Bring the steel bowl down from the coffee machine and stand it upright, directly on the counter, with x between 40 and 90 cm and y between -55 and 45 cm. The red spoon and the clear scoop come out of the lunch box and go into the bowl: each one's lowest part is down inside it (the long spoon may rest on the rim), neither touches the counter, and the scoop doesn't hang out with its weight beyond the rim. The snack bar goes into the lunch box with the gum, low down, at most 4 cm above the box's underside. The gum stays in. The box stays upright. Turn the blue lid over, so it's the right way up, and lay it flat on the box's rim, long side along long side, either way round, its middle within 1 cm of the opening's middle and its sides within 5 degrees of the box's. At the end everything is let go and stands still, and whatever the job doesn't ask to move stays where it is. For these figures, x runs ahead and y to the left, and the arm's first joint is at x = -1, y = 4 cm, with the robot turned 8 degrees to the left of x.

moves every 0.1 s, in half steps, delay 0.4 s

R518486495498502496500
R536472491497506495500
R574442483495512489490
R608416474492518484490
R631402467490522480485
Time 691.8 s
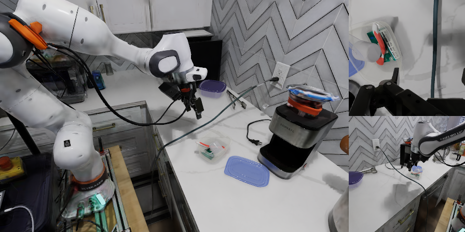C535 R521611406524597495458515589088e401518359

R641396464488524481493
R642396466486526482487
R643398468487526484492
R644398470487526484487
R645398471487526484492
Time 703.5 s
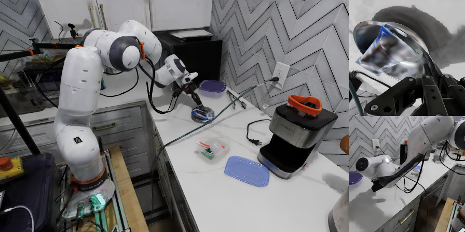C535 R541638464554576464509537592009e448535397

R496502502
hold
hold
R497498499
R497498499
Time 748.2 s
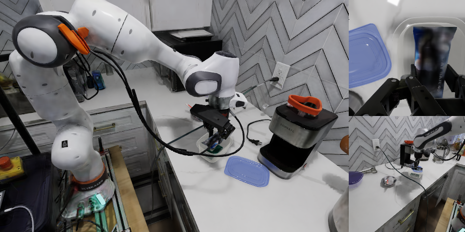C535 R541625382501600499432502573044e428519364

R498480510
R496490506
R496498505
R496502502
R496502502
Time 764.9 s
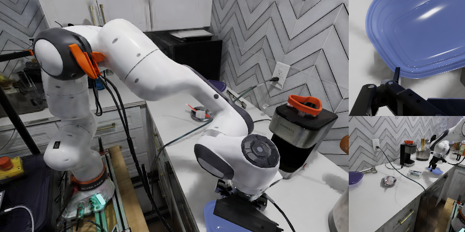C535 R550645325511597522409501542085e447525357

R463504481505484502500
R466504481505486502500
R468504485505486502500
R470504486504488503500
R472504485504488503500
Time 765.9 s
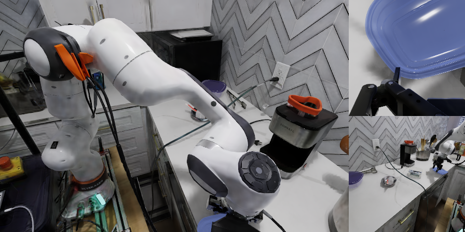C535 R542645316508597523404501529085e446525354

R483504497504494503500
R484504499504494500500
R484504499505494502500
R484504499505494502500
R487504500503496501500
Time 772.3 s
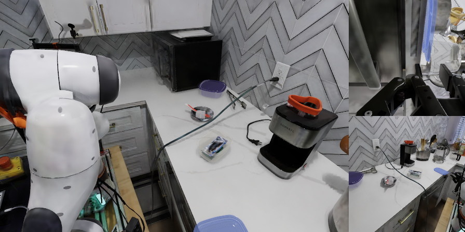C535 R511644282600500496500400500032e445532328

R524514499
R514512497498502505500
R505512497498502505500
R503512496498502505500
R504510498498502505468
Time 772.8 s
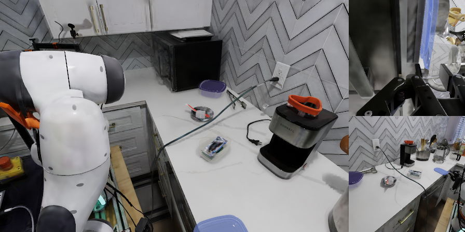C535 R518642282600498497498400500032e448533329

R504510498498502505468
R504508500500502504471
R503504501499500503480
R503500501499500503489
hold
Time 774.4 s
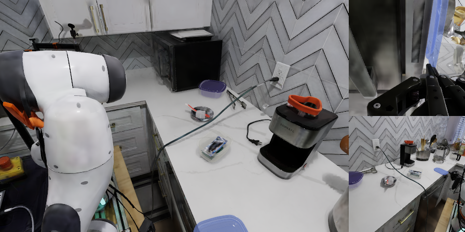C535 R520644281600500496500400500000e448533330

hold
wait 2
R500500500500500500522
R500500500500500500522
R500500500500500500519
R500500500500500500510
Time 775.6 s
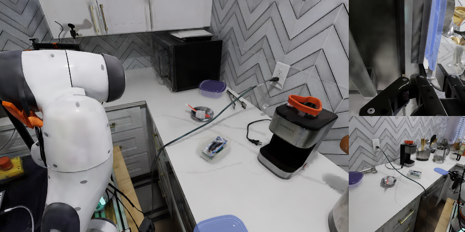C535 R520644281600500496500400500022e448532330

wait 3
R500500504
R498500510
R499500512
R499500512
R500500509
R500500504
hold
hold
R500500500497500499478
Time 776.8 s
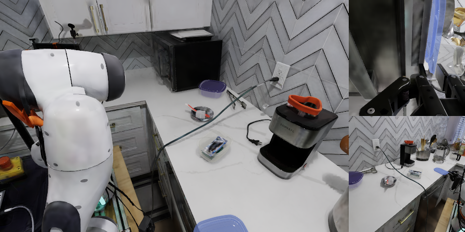C535 R520644283600500496500400499022e448532330

R500500500497500499478
R500500500497500499481
R500500500499500498491
R500500500499500498492
R500500500500500500492
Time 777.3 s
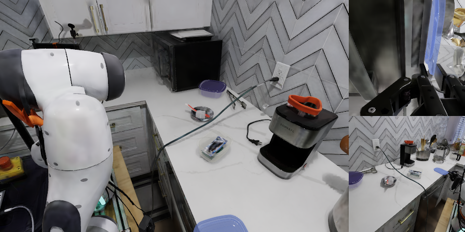C535 R520644283600500496500400499015e447532331

R500500500500500500492
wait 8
R500492500
R500486500
R502466508513500498492
R503446514524500499492
R505422531552494501492
R507402550574490500492
R509390576600480503492
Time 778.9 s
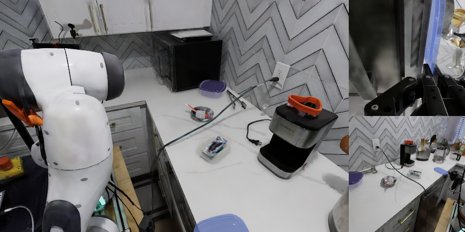C535 R520643283600500496500400500008e446531331

R509388597617476506492
R506396614630470513492
R504406623635464519492
R502420631637462527492
R502432636640460532492
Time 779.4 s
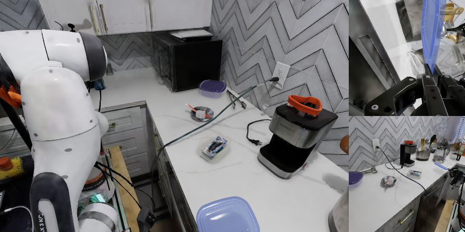C535 R522631289600500501500407464008e435524339

R504444640641460543492
R504454644640458550492
R503464647640458559492
R501470648639458566492
R501480648636458577492
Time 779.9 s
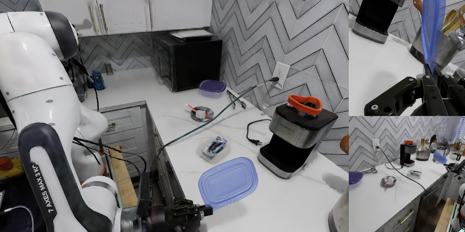C535 R524616310597501523521461410008e416518351

R498484647635458584492
R496492648629458591492
R494496647626460598492
R492506643615460599492
R490512640603460596492
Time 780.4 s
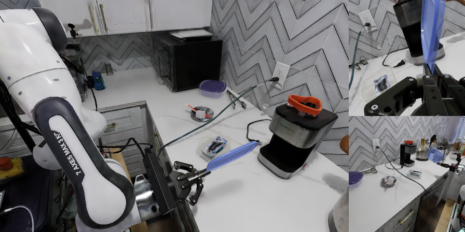C535 R525610336588503548543542420008e407518356

R488522632577462582492
R486532624559464567492
R487538603537468546492
R490538586523472531492
R493532557514478520492
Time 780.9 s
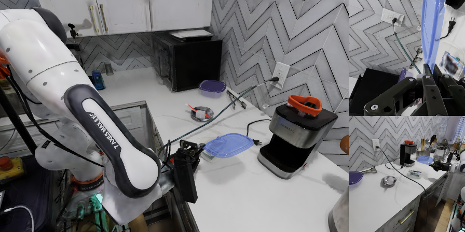C535 R525609362571505570515596478008e408517357

R498524539511484512492
R503512519509490509492
R506506508505492506492
R510500502505494506492
R510498502505494504492
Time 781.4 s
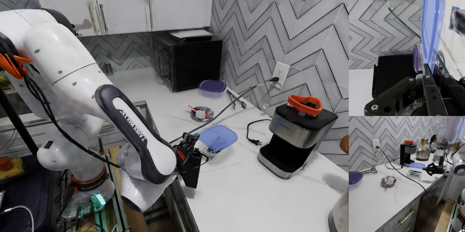C535 R522615380559506581495600497008e414517356

R510498502505494504492
R508498503505494504492
R507500501505496504492
R504502500503496505492
hold
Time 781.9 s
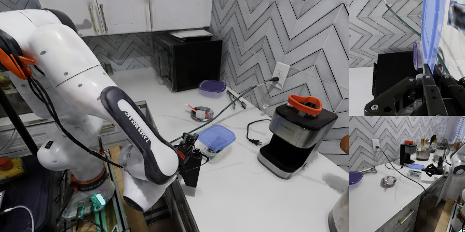C535 R521616382557505582494600498008e417518356

hold
hold
R496498497
R497498499
hold
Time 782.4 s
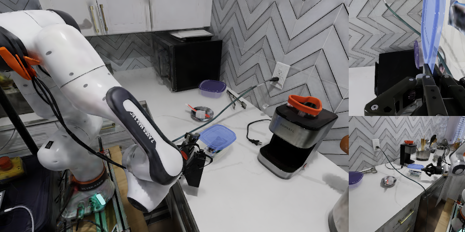C535 R523616382555505583491600499008e419518356

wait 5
R494506501501498497492
R492512502
R489518501502496495492
R491520500502496495492
R494526501
R497530499
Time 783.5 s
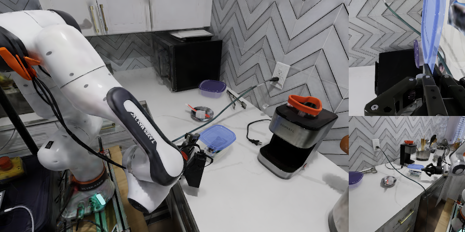C535 R522616382555505584491600500008e420518355

R499532498
R502526499
R504520498
R505514497
R507510496
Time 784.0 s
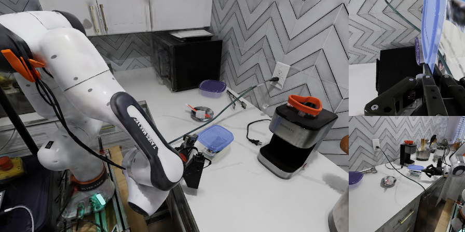C535 R521618382553503585491600502008e423518355

R507508496
R507508496
R505506497
R504504498
hold
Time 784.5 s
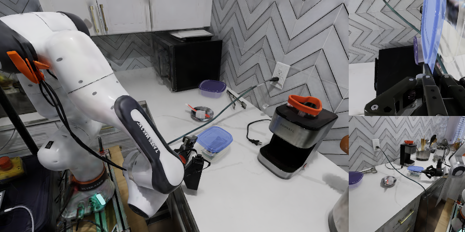C535 R520620382553503585492600501008e425519354

hold
hold
hold
R499498498500502504514
R501496497500502509500
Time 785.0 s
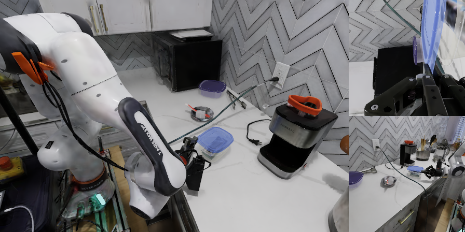C535 R521621382553503585494600500008e427519354

R502494499499502521510
R502490499498502532500
R503486501497500542504
R500480504495498547505
R494482505493498548506
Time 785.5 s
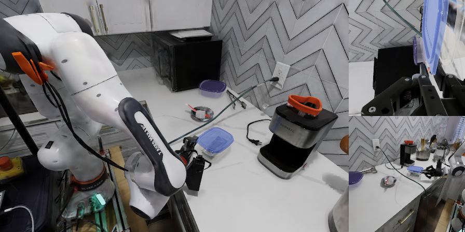C535 R521621382553503585493600501020e427519354

R492488506492498547500
R486496507493498535500
R483502506495498525500
R479510504497500515500
R477516503496500511500
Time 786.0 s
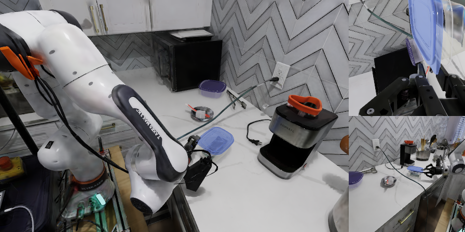C535 R522621381551515585469595501025e420518356

R472516503497500508500
R468514503496498506500
R467508497496498505500
R467502492
R458490483
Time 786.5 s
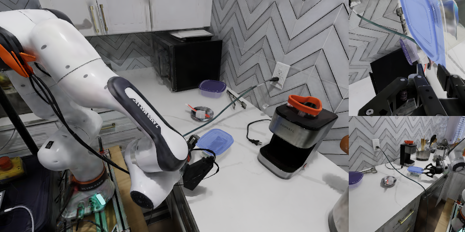C535 R521622382549521585459591501026e416517357

R448478477
R442454474
R437434474
R436412476
R434400480
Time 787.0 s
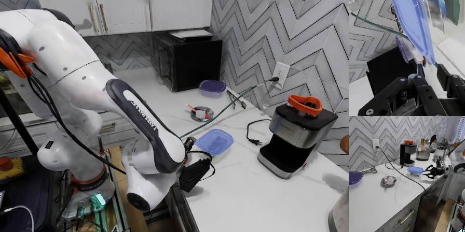C535 R517624381548523585457590500026e414517357

R448422490
R460446500
R471472508
R476490510
R480498505
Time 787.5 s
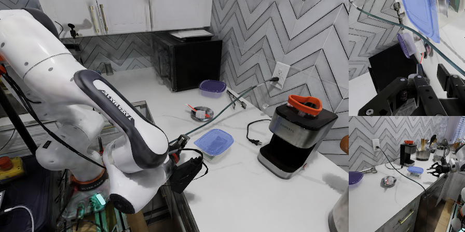C535 R510614375548524585457590498026e400518359

R484500504
R487496502
R491494500
R496492500
R497494499
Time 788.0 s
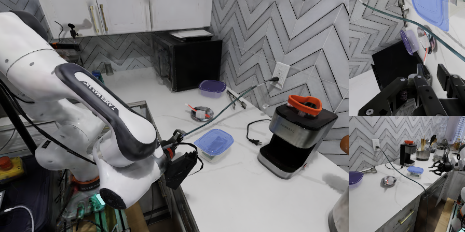C535 R507610375548524585457590499026e391520361

hold
hold
hold
R502504499
R502504499
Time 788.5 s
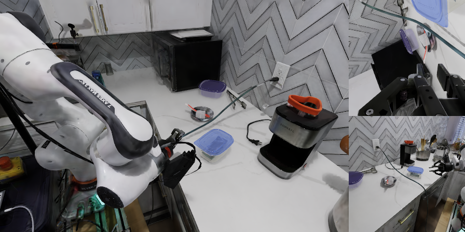C535 R505609375548524585457590499026e389521362

R502504499
R502504499
R502504499
R502504499
R502504499
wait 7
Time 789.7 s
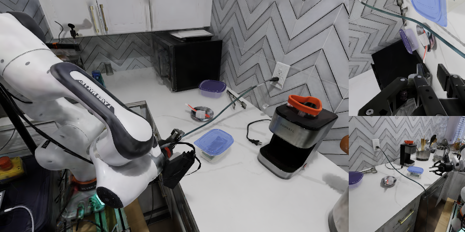C535 R505609375548524585456590499026e389521362

hold
hold
hold
hold
hold
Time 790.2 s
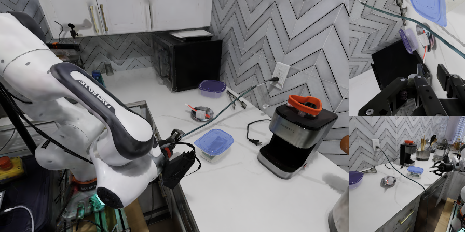C535 R505610375548524585456590499026e389521362

done
